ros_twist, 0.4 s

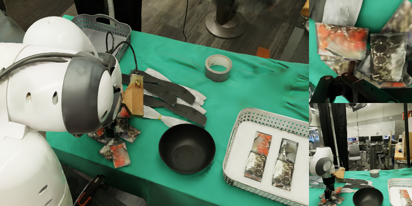R 383 208 14, 6 8 -99, -80 -59 -10, 78. Camera 10 -227 961, 45 32 -83, 58 -82 0

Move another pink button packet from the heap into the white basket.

twist: {linear: {x: 0.000, y: 0.000, z: 0.001}, angular: {x: 0.02, y: 0.00, z: 0.00}}
gripper: {position: 0.032}
